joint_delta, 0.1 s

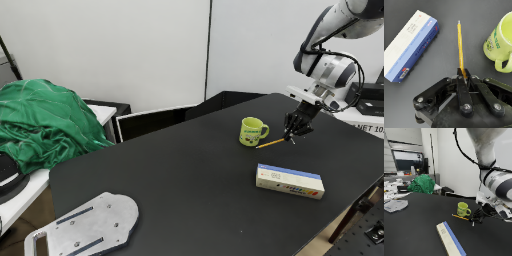R joints -22 59 -24 -89 54 114 31, 494 -315 82, 7 53 -85, 96 -25 -8, 7. Camera 127 387 588, 68 -47 -56, -55 -83 2

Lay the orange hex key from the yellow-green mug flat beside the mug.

R477581520577506495540493
